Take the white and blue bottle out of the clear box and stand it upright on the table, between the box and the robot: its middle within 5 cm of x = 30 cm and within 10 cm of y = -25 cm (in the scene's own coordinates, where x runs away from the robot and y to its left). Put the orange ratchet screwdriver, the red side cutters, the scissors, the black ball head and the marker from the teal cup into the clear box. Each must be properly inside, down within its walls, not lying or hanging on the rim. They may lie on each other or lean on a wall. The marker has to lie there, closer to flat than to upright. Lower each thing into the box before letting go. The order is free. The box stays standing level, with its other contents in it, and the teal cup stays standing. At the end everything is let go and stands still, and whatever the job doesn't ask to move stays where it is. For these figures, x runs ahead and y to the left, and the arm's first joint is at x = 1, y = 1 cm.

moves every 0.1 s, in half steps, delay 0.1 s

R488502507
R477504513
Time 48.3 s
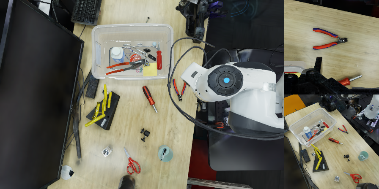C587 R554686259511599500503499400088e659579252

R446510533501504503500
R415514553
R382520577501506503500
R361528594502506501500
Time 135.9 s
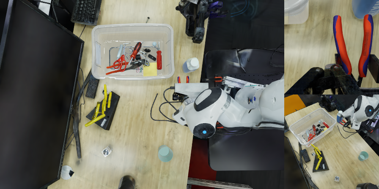C587 R550730266500588547600500499042e616577249

R502492504
R503498502
hold
hold
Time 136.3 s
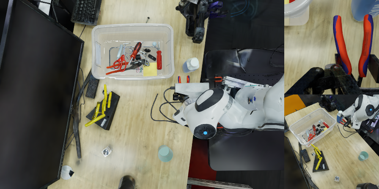C587 R551729267500588547600500500042e618577249

hold
hold
hold
hold
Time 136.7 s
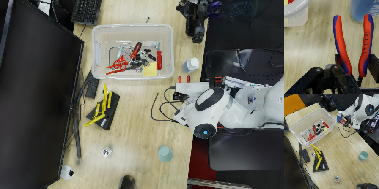C587 R551729267500588547600500500042e618577249

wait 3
R496486499
R493472503
R489448505499500502490
R485426507
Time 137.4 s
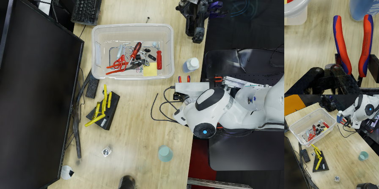C587 R551727266501589546600499499042e621576249

R485412511501500503490
R484406513
R479408513499500504490
R477412513
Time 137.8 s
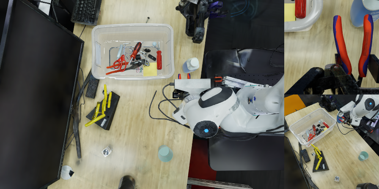C587 R549717268501589545600499499042e630575248

R470416516496502502490
R463420518494504501490
R439410529491506503490
R419398541488508504490
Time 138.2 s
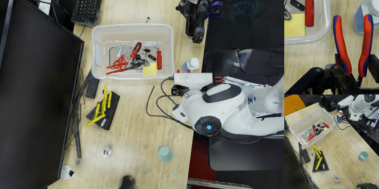C587 R544705271500590543600501498042e639575248

R393404558483508503490
R373414568482510502490
R359444578478512500490
R346474584478514497490
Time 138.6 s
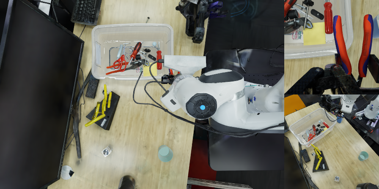C587 R531690279497594534600505495042e638575250

R336504591477514494490
R330520597477516494490
R327532600478516493490
R327538600480516494490
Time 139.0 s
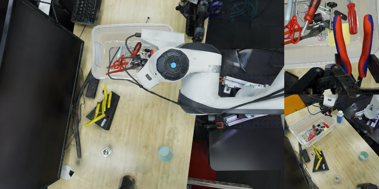C587 R510685290496598520599506488042e621577254

R333558599481514492490
R338578595481514492490
R358618584484512491490
R374650574486510493490
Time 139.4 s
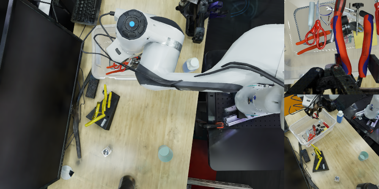C587 R486692304497600506598504480042e595587261

R400676558490508493490
R418688546493506493490
R433680534496504495490
R442668528497504498490
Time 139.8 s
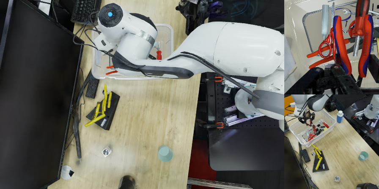C587 R477712311499600501597501477042e579600267

R456646521
R467628516
R478602511
R483584508
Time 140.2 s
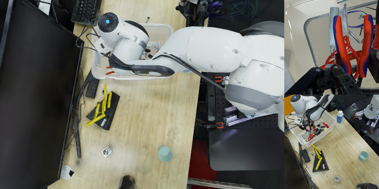C587 R472733313499600499597500475042e570613271

R487562505
R487550505
R489538505
R489532505
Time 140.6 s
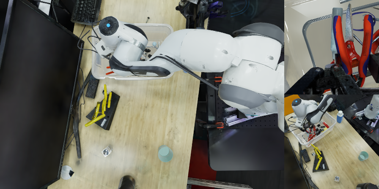C587 R471738313499600499597500475042e568616271

R491532506501500498526
R492532504501500498526
R494532505501500498526
R494532505501500498521
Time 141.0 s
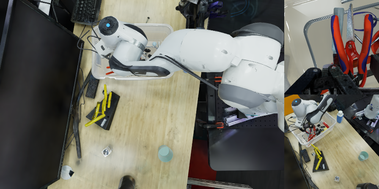C587 R471738313499600499597501476059e567617272

R495530504501500498509
R495524504
R496512502
hold
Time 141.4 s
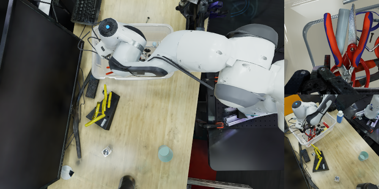C587 R470742314500600499597500476068e566619272

R499494502
R502492501
R504494501
R506496499
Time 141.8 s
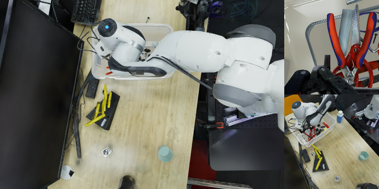C587 R469742314499600500597501476068e566620272

R507496500
R507496497
R506496499
R507496497
R507496497
R507496497
R507496497
R507498497
R508498498
R507498497
R506498499
hold
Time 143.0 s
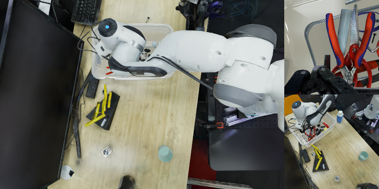C587 R470742314500600500597500476068e566620272

hold
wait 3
R499488502
R499476502
R511440491
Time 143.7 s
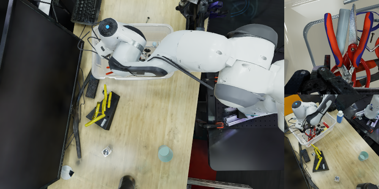C587 R470741314500600499597500476068e566618272

R524408483
R558380457
R589364437
R615358421
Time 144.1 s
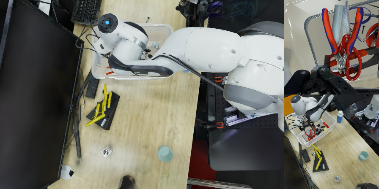C587 R473729311499600498597500475068e572610270

R631360415
R636364414
R634368417
R619384429
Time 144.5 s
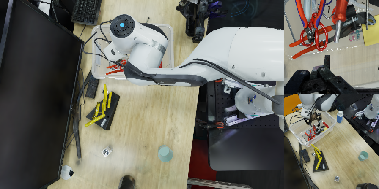C587 R491706297500600498597499475068e591589262

R602398439
R573424458
R550446473
R523472491
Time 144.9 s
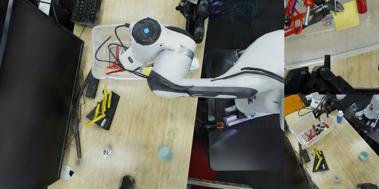C587 R504693288500600497597499475068e607580257

R504488501
R494496505
R490496508
R487494508507498500500
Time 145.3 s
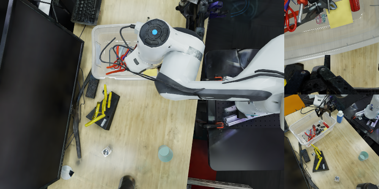C587 R508691287500600497597499475068e612579256

R484494509506498502500
R484494506
R484494506
R487494505
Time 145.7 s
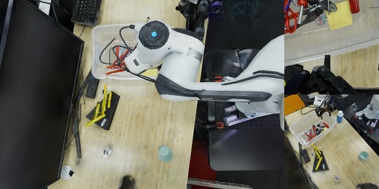C587 R507691287501600499597499475068e612579256

R489498505
R493502503
R496504502
R496504502
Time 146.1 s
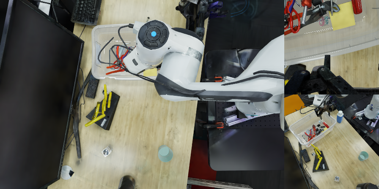C587 R506690287500600500597500476068e612579256

R497504501
R497504501
R497504501
R499504502
R499504502
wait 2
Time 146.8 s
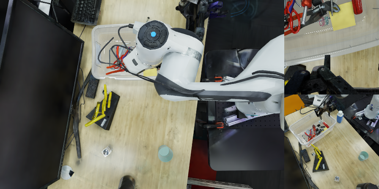C587 R506690288500600500597500475068e612579256

hold
hold
hold
hold
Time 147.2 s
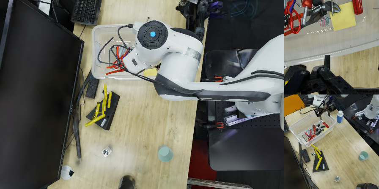C587 R506690288500600500597500475068e611579256

hold
hold
hold
hold
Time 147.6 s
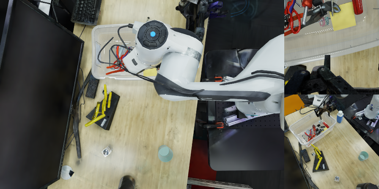C587 R506690288500600500597500475068e611579256

hold
hold
hold
hold
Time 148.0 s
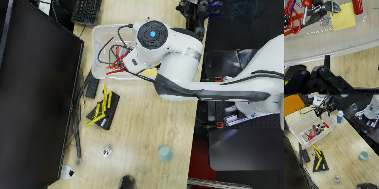C587 R506690288500600500597500475068e611579256

done
